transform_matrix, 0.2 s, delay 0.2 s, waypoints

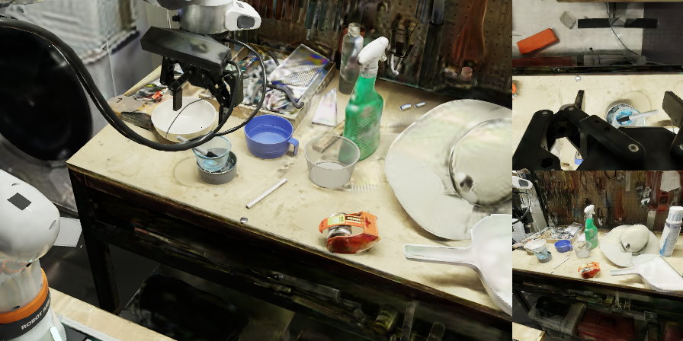R 357 -155 235, -16 2 -99, 2 100 2, 88. Camera -487 -676 939, 69 34 -64, 44 -90 0
matrix: -0.987 0.019 -0.157 0.357 0.016 1.000 0.022 -0.155 0.158 0.020 -0.987 0.235; gripper: 0.088

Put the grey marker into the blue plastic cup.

matrix: -0.957 0.274 -0.096 0.385 0.271 0.962 0.043 -0.124 0.104 0.016 -0.994 0.211; gripper: 0.045
